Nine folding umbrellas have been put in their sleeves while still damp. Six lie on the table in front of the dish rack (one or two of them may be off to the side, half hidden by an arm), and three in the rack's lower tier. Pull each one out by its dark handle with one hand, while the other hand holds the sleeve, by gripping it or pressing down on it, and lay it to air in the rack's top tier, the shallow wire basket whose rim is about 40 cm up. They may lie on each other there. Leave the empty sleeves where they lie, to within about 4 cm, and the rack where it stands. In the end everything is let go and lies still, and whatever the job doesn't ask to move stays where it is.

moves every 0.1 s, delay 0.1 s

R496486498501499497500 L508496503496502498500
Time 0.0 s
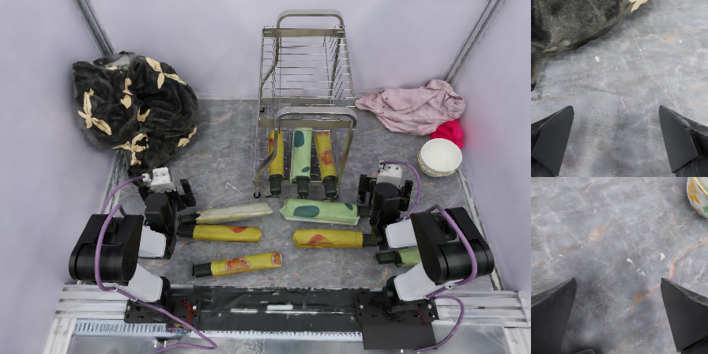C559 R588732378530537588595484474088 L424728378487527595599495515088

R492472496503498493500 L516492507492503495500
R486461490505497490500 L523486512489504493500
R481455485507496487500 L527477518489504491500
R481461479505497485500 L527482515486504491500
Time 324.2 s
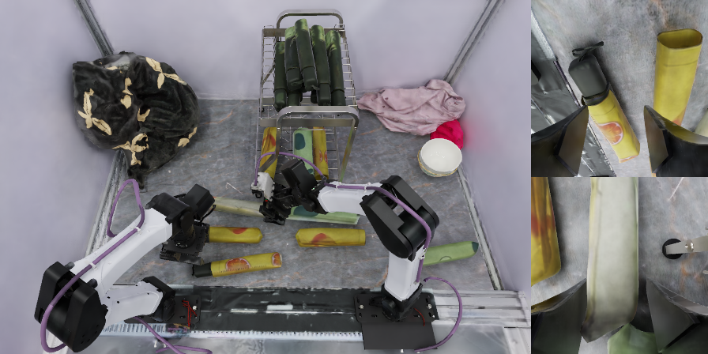C559 R495737360424565510515502599058 L452723323489599502515500599057

R502521494496502496500
R502520494496501496500
R502520494496501497460
R502520494496501497460
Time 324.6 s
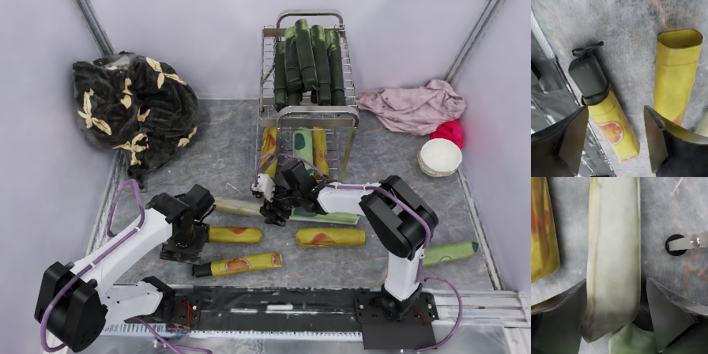C559 R496738360425565511516502599052 L452723323489599502515500599057

R502520494496501497460
R502519493496501496460
R502519493496501496460
R502519493496501496460
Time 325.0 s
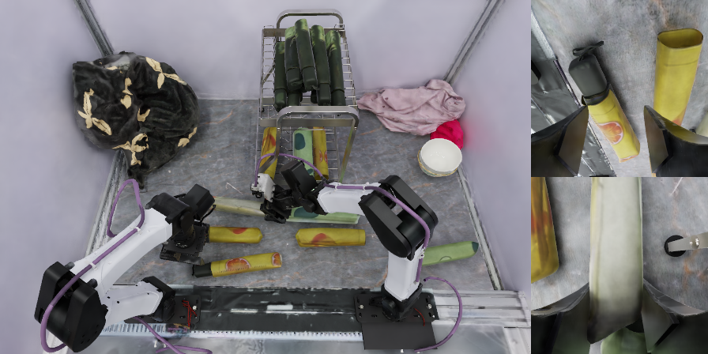C559 R496738360425565511516502599041 L452723323489599502515500599057

R503519493496501496490
R503519493496501496490
R504519493496501496490
R504519493496501496490
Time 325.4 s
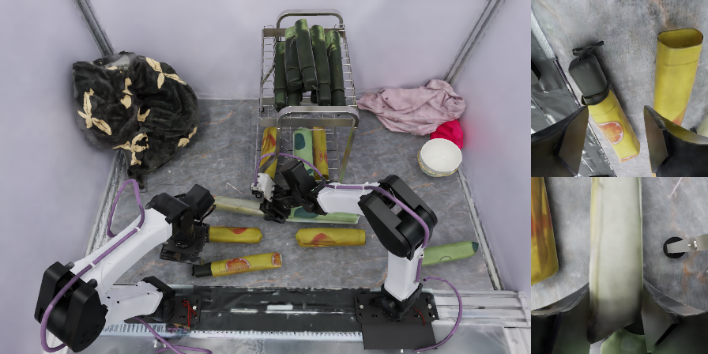C559 R495738360424565511516502599040 L452723323489599502515500599057

R505519492496500495490
R505519492496500495490
R505519492496500495490
R505519492496500495490
R495507491498494498490
R484495489500487500490
R483498488500487500490
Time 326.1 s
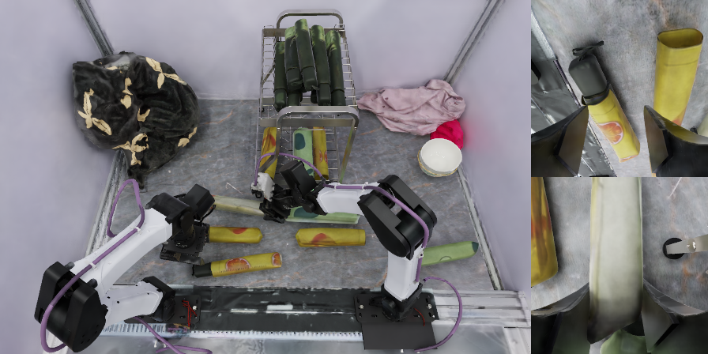C559 R495738360424564511516502599040 L452723323489599502515500599057

R484502488500487500490
R488504490500490501490
R492504493499492500490
R493504494499493500490
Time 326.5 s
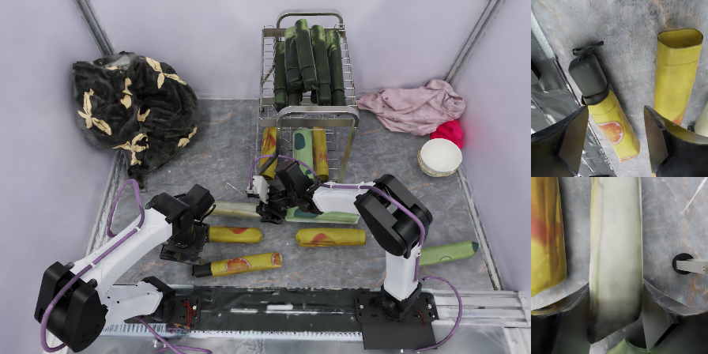C559 R492738358424564506509501600040 L452723323489599502515500599057

R494504494499494500490
R496504494499495499490
R496504495499496499490
R496504495499496499490
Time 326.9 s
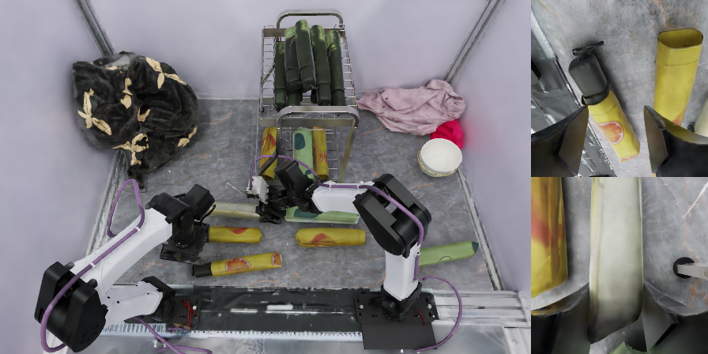C559 R491738358423564505507501600040 L452723323489599502515500599057

R497504495498496499490
R498504495498497499490
R498504495498497499490
R498504495498497499490
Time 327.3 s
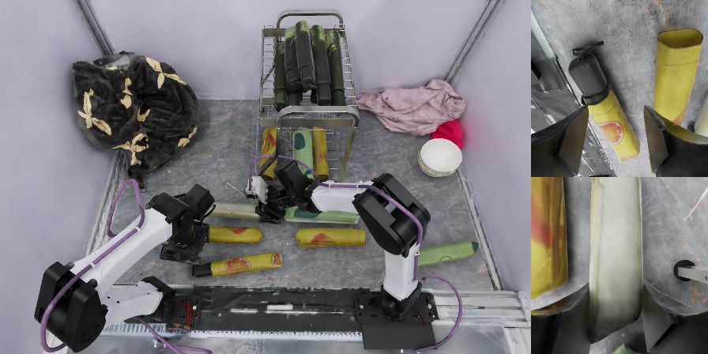C559 R491738358423564504506501600040 L452723323489599502515500599057

R498504495498497499490
R499504495
R499504495
R499504495
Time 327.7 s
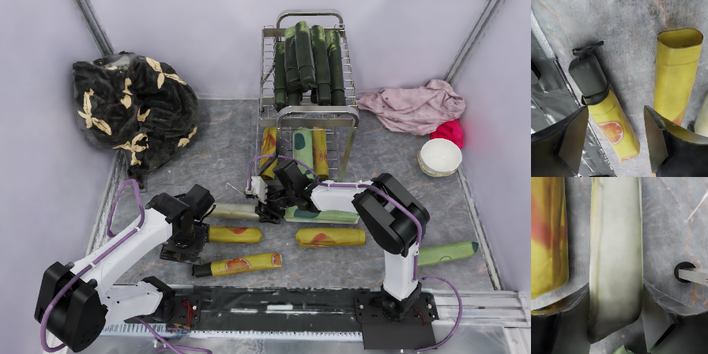C559 R491738358423564503505501600040 L452723323489599502515500599057

R499503496499499499519
R500502496499499499519
R503489495499499499519
R500500500
R500500500
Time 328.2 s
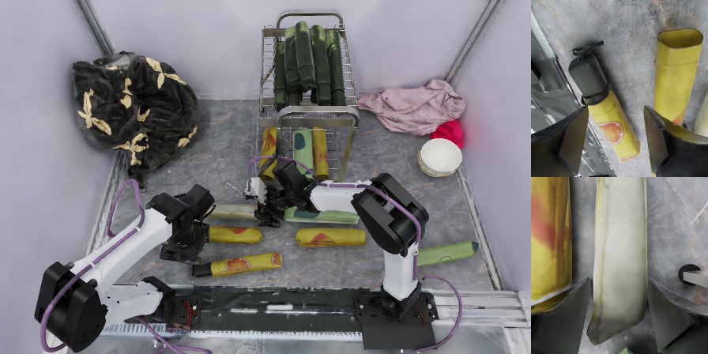C559 R490738357423564501503502600058 L452723323489599502515500599057

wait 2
R503490500
R506481499
R510465499
R515448499
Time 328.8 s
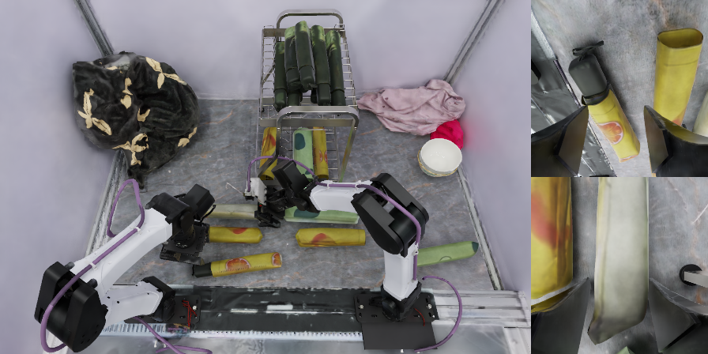C559 R491738356424565500502502600059 L452723323489599502515500599057

R514437484502501503506
R510430471505499508506
R505441461506497510500
R505462452502496509500
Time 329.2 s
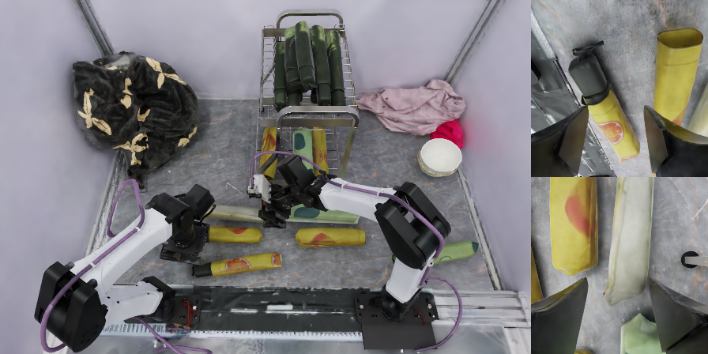C559 R495725351424565499501502600064 L452723323489599502515500599057

R503480451499496506500
R502492455498496506500
R500492461499496508500
R497489470501497509500
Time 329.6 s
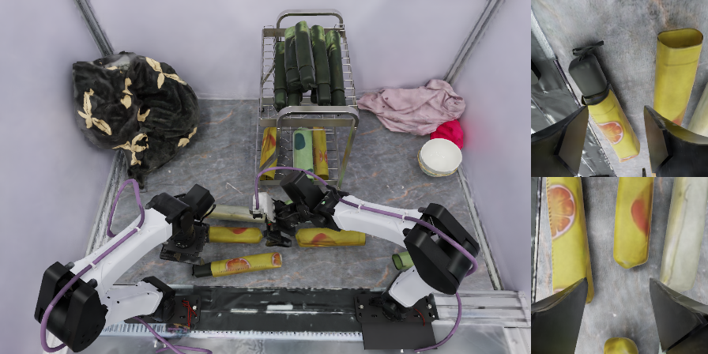C559 R497722334423563492493504600064 L452723323489599502515500599057

R494486477502497511500
R492483487503499511500
R493485491503499510500
R493486494503500510500
